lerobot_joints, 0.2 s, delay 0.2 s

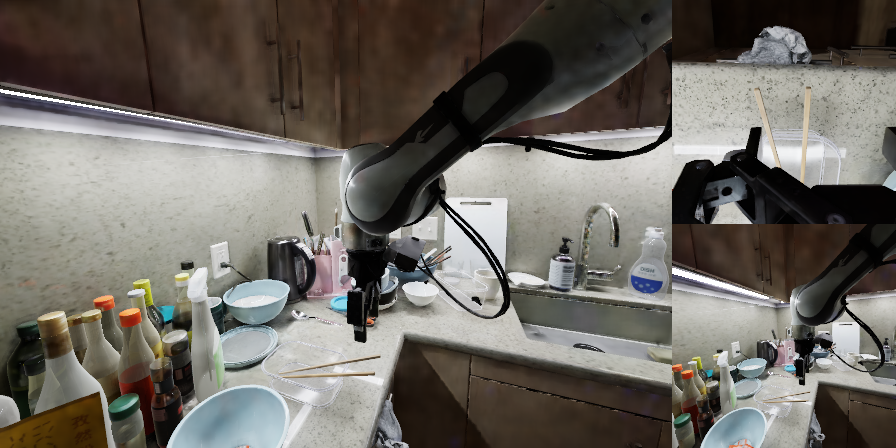R joints 10 5 2 -125 -1 130 -17, 532 108 181, -1 -2 -100, -51 86 -1, 88. Camera 174 445 478, 79 -59 -18, -60 -80 -3
{"j1.pos": 9.6, "j2.pos": 4.8, "j3.pos": 2.0, "j4.pos": -125.0, "j5.pos": -0.5, "j6.pos": 129.8, "j7.pos": -17.4, "grip.pos": 99}

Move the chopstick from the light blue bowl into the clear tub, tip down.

{"j1.pos": 9.4, "j2.pos": 4.7, "j3.pos": 2.4, "j4.pos": -125.1, "j5.pos": -0.2, "j6.pos": 130.2, "j7.pos": -17.5, "grip.pos": 100}
